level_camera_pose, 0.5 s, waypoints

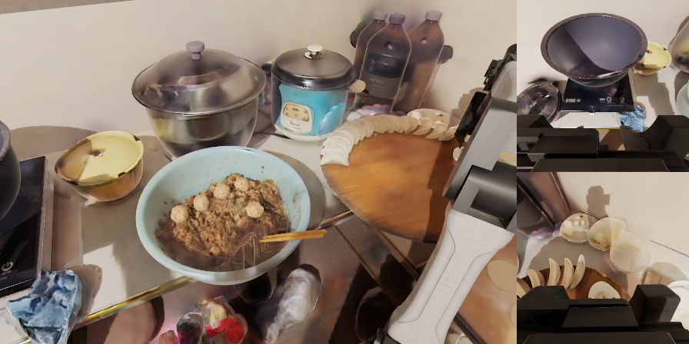R 485 433 561, 38 78 51, 80 0 -60, 40. L -494 381 183, -30 69 66, 91 1 41, 73. Camera 596, 0 67 74, 100 0 0
R621608390538578551580500440040 L377595296470569566591501541073

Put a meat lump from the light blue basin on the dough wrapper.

R621608390536578551581501441056
